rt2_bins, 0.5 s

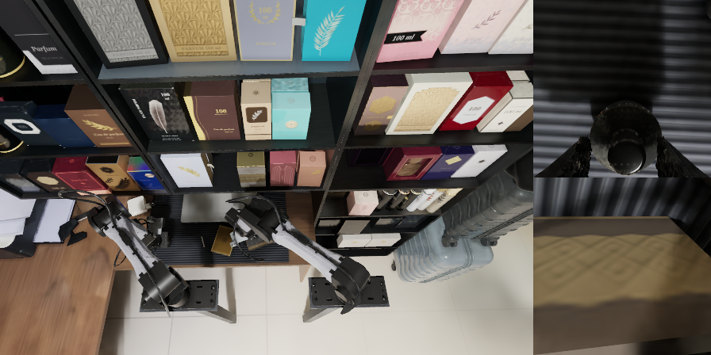R 303 42 48, 21 -14 -97, 92 35 15, 26. L 284 452 55, 33 1 -94, 4 -100 1, 43. Camera -111 -24 1339, 47 1 -88, -2 -100 -2

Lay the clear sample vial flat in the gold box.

0 126 128 125 127 128 130 189 128 128 128 128 128 128 141
